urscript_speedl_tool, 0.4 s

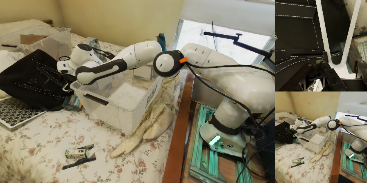R -424 551 676, -52 85 5, 83 51 -22, 40. Camera 679, 4 62 78, 100 -7 0

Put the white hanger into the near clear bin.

speedl(in_tool([-0.132, -0.026, -0.063, -0.06, -0.03, 0.16]), a=5)
rq_move(255)
